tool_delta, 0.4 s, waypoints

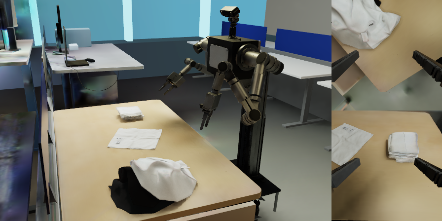R -23 657 2215, -73 62 -28, -38 -3 92, 92. L 194 607 1440, -27 96 -11, 36 21 91, 92. Base. Head 0 34. Camera 862, 0 34 94, 100 0 0

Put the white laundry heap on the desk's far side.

R500500500500500500500 L500500500500500500500 B519494500
